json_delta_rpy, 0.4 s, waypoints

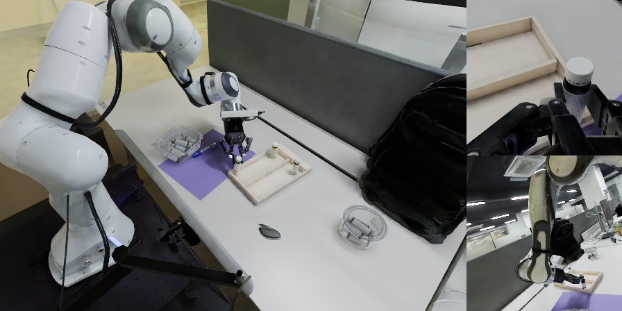R 491 -24 72, -44 -68 -59, -86 51 6, 23. Camera 43 -510 753, 47 54 -70, 75 -66 0

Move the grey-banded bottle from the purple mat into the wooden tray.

{"arm": {"position": {"x": 5.4, "y": -25.1, "z": -13.7}, "rotation": {"roll": -7.8, "pitch": -1.0, "yaw": -0.8}, "grip": 0.00}}
